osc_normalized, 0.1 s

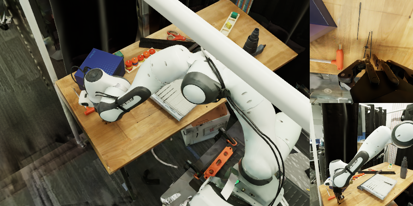R 620 274 23, 0 0 -100, -100 1 0, 11. Camera -41 552 1234, 40 -36 -84, -67 -74 -1

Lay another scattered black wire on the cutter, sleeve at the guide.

[0.002, 0.000, -0.006, 0.000, 0.000, 0.000, 0.73]
